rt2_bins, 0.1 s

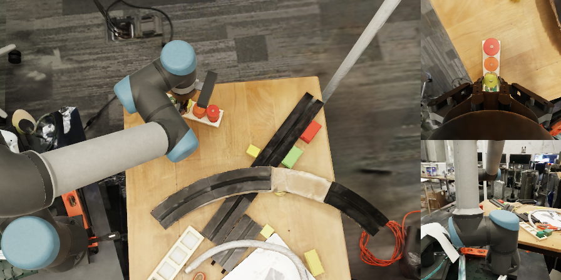R 419 306 68, 0 0 -100, -51 -86 0, 34. Camera 394 -101 1181, 6 25 -97, 98 -22 0

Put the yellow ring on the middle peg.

0 128 128 128 128 128 128 255
